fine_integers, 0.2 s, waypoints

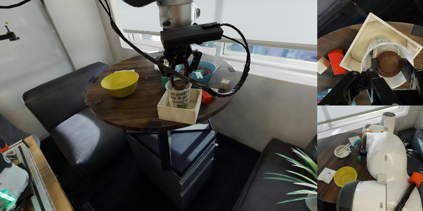R 565 -289 134, 0 0 -100, -82 57 0, 44. Camera 214 -579 393, 52 60 -61, 69 -71 -12
56453,-28908,13428,-14511,27848,65,4355

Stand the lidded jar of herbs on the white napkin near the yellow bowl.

56523,-28996,16234,-14515,27851,77,275
